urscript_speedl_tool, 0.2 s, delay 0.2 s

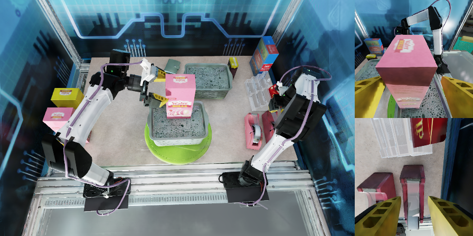R 505 821 500, 0 100 -1, 100 0 -7, 44. L -27 587 443, 97 25 -3, -3 -2 -100, 92. Camera 931, 2 87 48, 100 -2 0

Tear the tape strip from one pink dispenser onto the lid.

speedl(in_tool([-0.002, 0.000, 0.026, 0.00, 0.00, 0.00]), a=5) # right
rq_move(136) # right
speedl(in_tool([-0.011, 0.001, 0.038, -0.01, 0.00, -0.01]), a=5) # left
rq_move(33) # left
